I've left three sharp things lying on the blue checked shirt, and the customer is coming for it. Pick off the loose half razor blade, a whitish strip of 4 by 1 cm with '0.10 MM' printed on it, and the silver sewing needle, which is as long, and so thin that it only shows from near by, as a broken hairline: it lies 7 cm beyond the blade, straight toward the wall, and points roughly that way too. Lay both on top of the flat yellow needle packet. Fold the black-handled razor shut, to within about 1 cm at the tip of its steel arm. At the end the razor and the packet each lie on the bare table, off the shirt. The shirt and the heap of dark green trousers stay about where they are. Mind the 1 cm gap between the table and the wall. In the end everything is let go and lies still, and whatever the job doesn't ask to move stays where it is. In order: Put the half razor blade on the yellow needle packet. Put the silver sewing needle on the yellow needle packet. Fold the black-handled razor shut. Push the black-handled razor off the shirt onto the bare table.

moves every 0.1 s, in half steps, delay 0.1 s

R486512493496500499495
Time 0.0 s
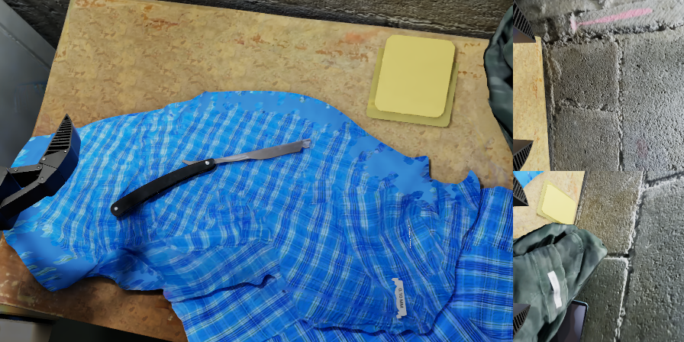C572 R549658294495556583600501505094e521648174 L413663323534530589594499465095e368637186

R472526487494500500495
R445548477490498501484
R426564470485498500486
R408576462482498501475e482478453
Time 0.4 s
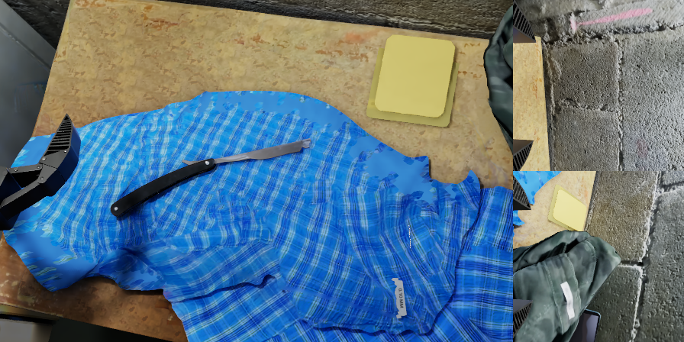C572 R541667290496562579600500505083e518646169 L413663323534530589594499465095e368637186

R400582458480498501481e485476456
R399584454477498500474
R395584455477496500481
R396582457480496501474
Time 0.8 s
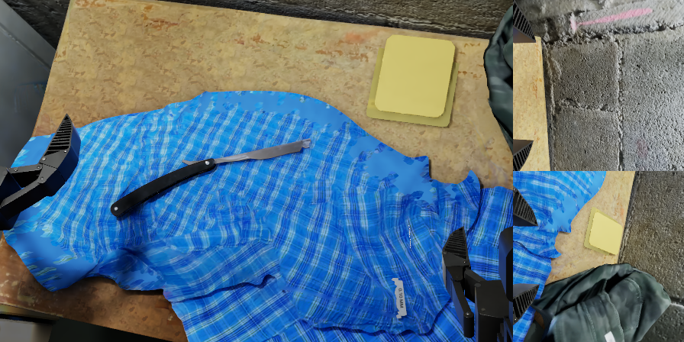C572 R522683282497572569600499505054e513642162 L413663323534530589594499465095e368637186

R400582458480498501482
R414570462482498503480
R428558469485498504487e494500500
R456538480490498501490e504500501
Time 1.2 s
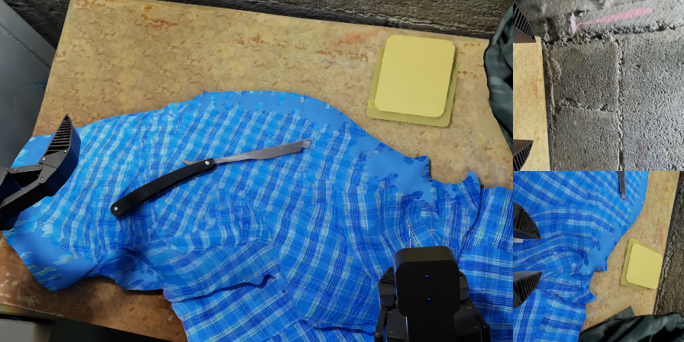C572 R507696275497580561600500506033e510642161 L413663323534530589594499465095e368637186

R474522488494498500495
R489508497
R496504499
hold
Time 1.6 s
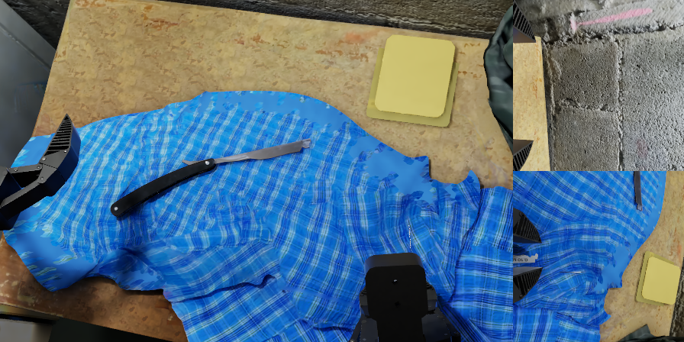C572 R503700273496582557600500507026e510642161 L413663323534530589594499465095e368637186

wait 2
R501504496
R504508493
R504510491
R506510492
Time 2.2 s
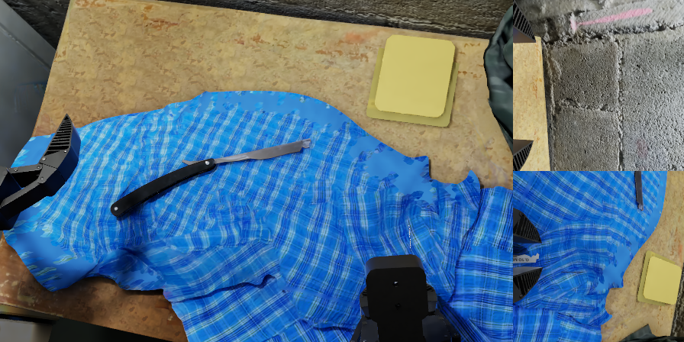C572 R503701272496582557600500506026e510641160 L413663323534530589594499465095e368637186

R506512492e520490491
R504510493e523492492
R507512494
R504512499
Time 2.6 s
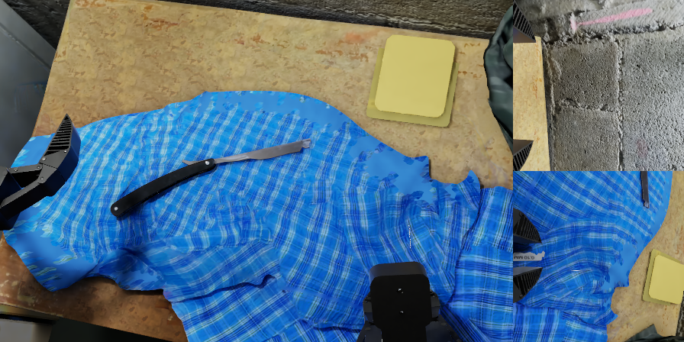C572 R503703271496582557600500506026e512640159 L413663323534530589594499465095e368637186

R503510497
R501510498
R501512498e518496499
R501512498e521496501
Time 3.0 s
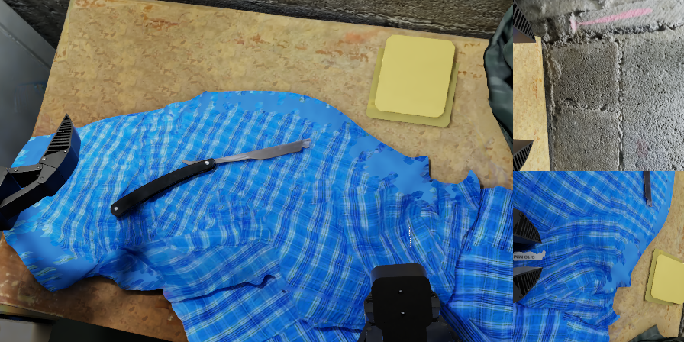C572 R504704271496582558600500506026e513640159 L413663323534530589594499465095e368637186

R500500500
R500500500
hold
hold
